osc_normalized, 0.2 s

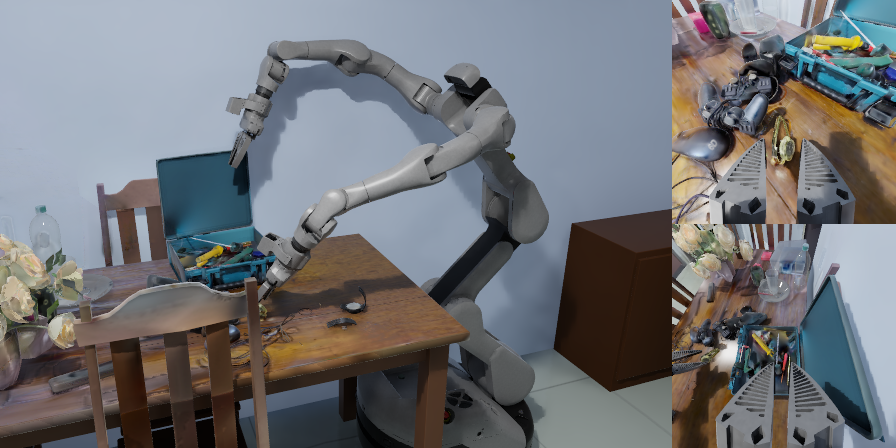R 720 -262 362, 45 4 -89, 10 -100 0, 25. L 748 156 51, 41 -41 -82, -71 -71 0, 63. Camera 1073 1679 850, -33 -88 -34, -94 35 0

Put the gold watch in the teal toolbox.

[0.000, 0.000, 0.000, 0.000, 0.000, 0.000, 0.56, -0.002, 0.000, -0.115, 0.003, 0.002, 0.005, -0.07]
